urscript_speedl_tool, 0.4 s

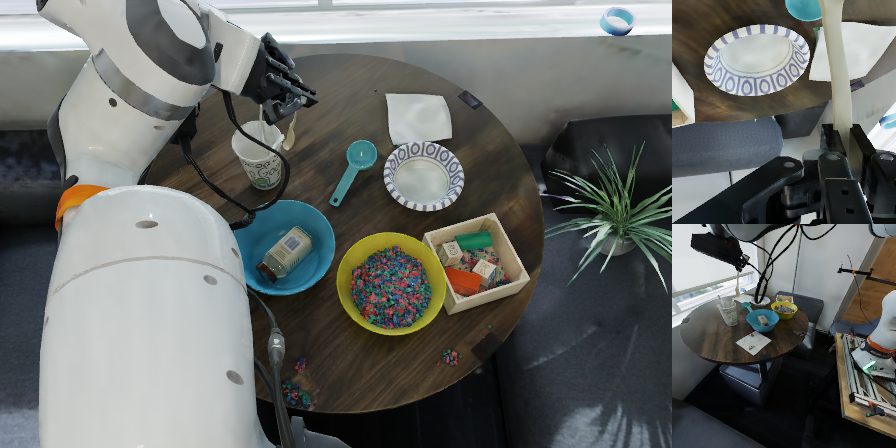R -45 529 482, 60 75 27, -18 -20 96, 10. Camera 796, 0 89 46, 100 0 0

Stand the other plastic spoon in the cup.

speedl(in_tool([0.081, 0.065, -0.091, -0.21, -0.48, -0.46]), a=5)
rq_move(255)
